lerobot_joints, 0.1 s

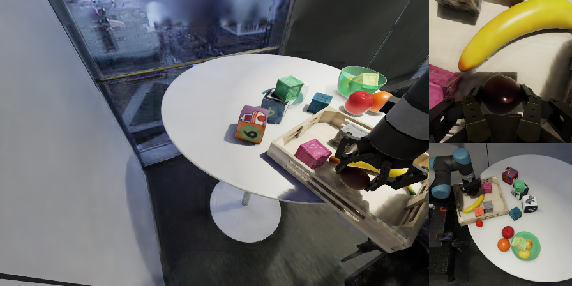R joints -176 -87 141 -144 -90 74, 344 156 41, 0 0 -100, -94 -34 0, 51. Camera 284 534 378, 63 -28 -73, -41 -91 -1
{"j1.pos": -176.3, "j2.pos": -87.4, "j3.pos": 141.0, "j4.pos": -143.8, "j5.pos": -90.1, "j6.pos": 74.0, "grip.pos": 60}

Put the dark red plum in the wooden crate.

{"j1.pos": -176.6, "j2.pos": -88.9, "j3.pos": 140.0, "j4.pos": -140.7, "j5.pos": -89.9, "j6.pos": 73.6, "grip.pos": 80}
